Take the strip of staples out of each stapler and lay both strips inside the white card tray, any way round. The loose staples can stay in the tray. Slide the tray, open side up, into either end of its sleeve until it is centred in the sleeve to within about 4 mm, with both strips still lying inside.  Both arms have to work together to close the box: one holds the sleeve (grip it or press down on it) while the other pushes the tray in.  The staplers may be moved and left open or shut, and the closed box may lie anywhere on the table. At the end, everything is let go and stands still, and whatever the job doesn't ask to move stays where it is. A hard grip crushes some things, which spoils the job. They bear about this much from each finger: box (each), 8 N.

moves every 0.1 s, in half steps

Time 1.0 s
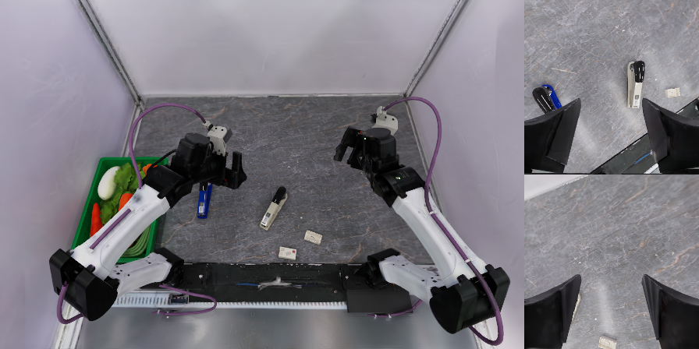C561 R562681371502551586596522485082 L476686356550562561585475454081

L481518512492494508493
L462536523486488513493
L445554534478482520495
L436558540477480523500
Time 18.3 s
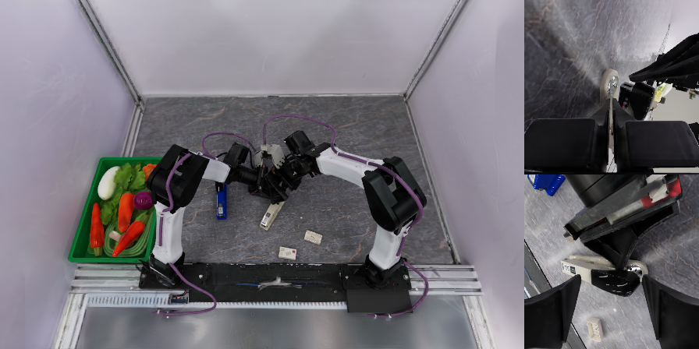C561 R507725356436577499544537582082 L509735358587548491546414478000

R504504498 L502520510504498509500
L502520510504498509500
L502520510504498509500
L502520510503498507500
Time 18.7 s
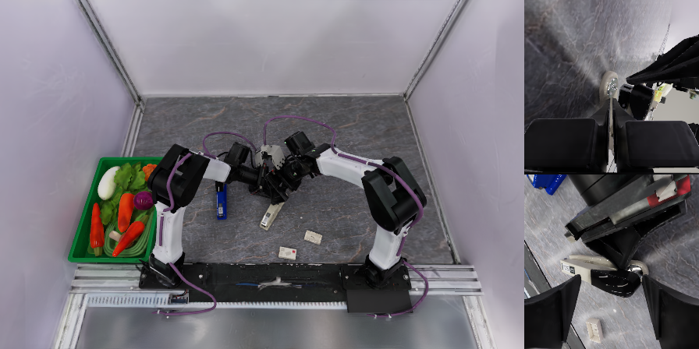C561 R507725356436577499544538582082 L509735358587548491545414477000

L500518506503498507500
L496518502501498508500
L494518500501498508500
L494518500501498508500
L494518500501498508500
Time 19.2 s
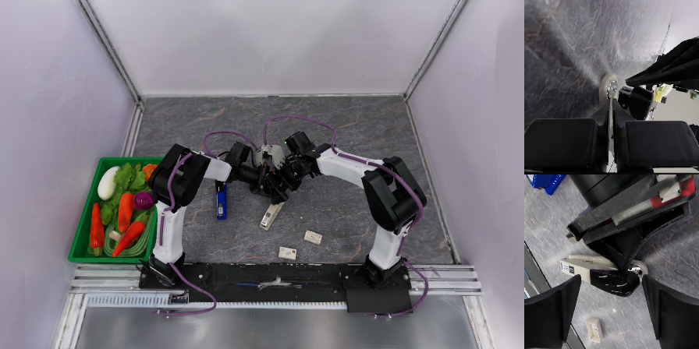C561 R507725356436577499544538581082 L510735359587548491545414477000

L494518500501498508500
L494518502501498508500
L494518500501498508500
L494518500503498507500
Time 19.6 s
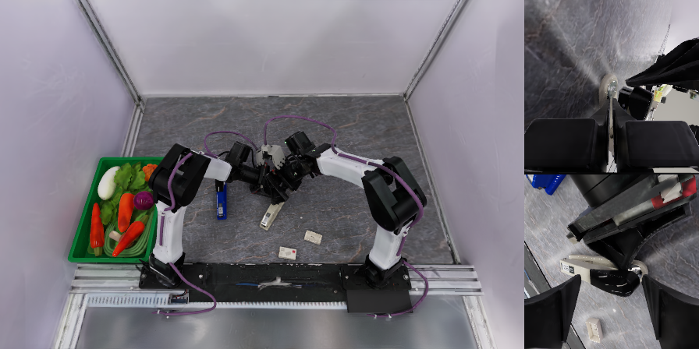C561 R507725356436577499544538581082 L510735359587548491545414477000

L494518500503498507500
L494518500503498507500
R498500494 L494518500503498507500
R493502488 L494518500503498507500
R491502484 L494518500503498507500
R486498482503502501500 L494518500503498507500
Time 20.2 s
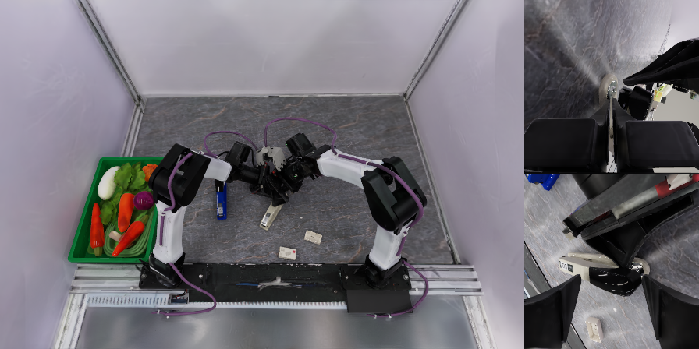C561 R508727355437577498544538581082 L510735359587548491545414477000

R485492491 L494518500503498507500
R484488494505502502500 L494518500503498507500
R484466498505504502500 L494518500503498507500
R484450498505504502500 L494518500503498507500
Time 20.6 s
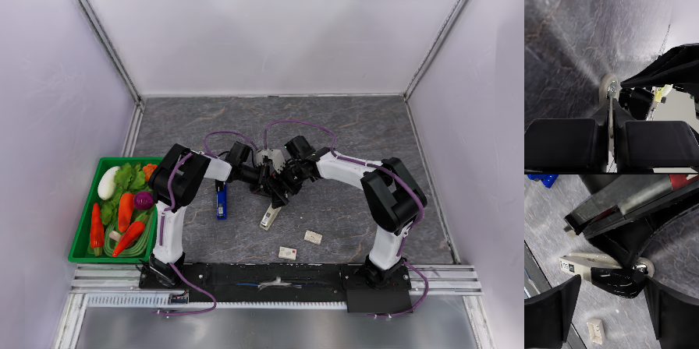C561 R507727353437577498544539581082 L510735359587548491545414477000

R482438493506504500500 L494518500503498507500
R480428489508502499500 L494518500503498507500
R474416479513502495500 L494518500503498507500
R468402466518502492500 L494518500503498507500
